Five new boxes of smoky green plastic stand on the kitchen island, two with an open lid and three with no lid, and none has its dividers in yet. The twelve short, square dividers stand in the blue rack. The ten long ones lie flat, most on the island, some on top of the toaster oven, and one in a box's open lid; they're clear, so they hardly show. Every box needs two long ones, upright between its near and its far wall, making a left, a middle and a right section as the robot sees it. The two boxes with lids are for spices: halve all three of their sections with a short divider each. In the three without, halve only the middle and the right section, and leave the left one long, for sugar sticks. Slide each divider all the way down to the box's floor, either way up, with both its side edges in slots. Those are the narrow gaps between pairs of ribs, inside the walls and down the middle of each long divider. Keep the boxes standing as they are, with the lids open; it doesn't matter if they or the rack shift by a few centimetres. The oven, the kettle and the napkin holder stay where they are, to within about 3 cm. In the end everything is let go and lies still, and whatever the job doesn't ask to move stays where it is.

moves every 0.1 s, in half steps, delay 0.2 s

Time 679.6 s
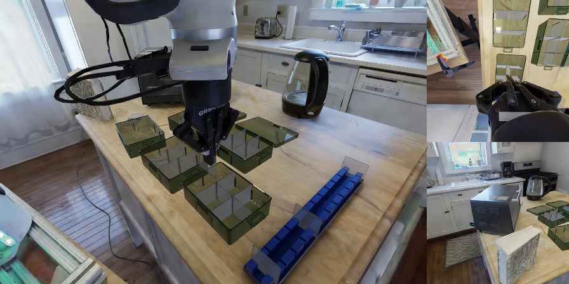C533 R491565337499600501575501567002e392437325

R463508562500506494498
R456510572502506494498
R466508559502506494498
R465508562502508494498
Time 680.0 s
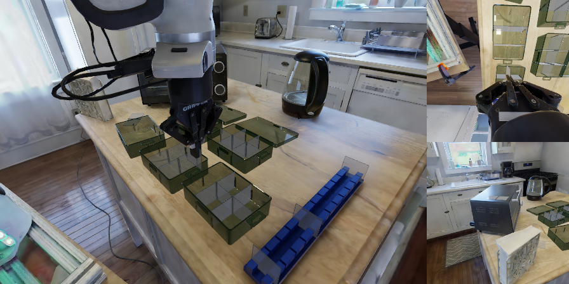C533 R485567344499600500574501567002e388437325

R465508564504508493498
R463510570504508493498
R467508563504508493498
R471508556504508495498
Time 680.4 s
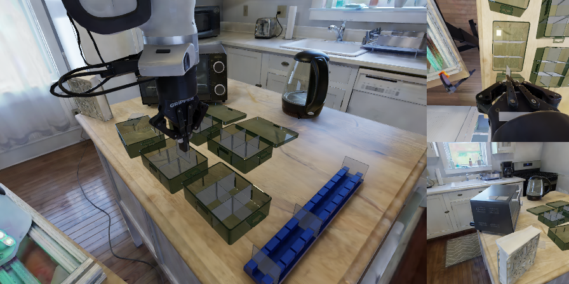C533 R479569353500600499575501567002e385436326

R478508548506508496498
R484508543506508496498
R490506539506508496498
R493506535506506496498
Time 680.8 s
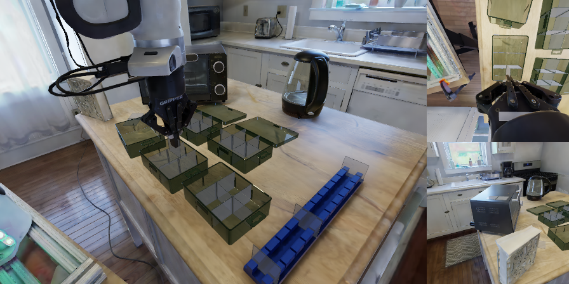C533 R473570359500600499575501566002e382436327

R494504532506506496498
R496502532506506496498
R497502530504508495498
R496502532504508495498
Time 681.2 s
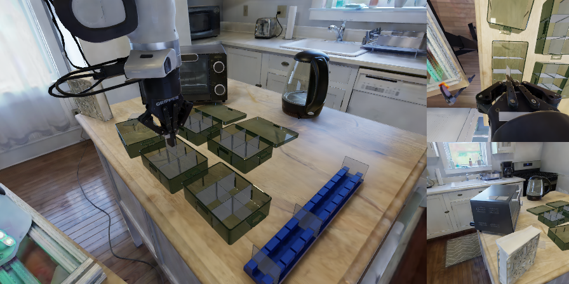C533 R471572362500600499575501567002e382436328

R499500529506508496498
R501498523506506496498
R505498518506506496498
R507496517506506496498
